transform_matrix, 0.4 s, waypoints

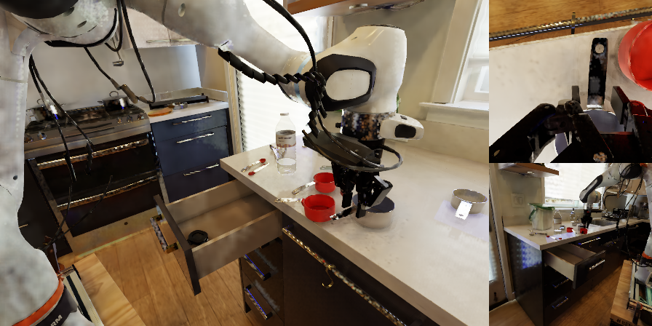R 544 -332 49, -3 1 -100, 42 91 0, 37. Camera 80 -479 372, 64 65 -41, 69 -72 -8
matrix: -0.908 0.419 -0.027 0.544 0.419 0.908 0.010 -0.332 0.029 -0.002 -1.000 0.049; gripper: 0.037

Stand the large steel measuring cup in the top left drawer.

matrix: -0.909 0.416 -0.011 0.547 0.416 0.909 -0.002 -0.332 0.009 -0.006 -1.000 0.039; gripper: 0.036
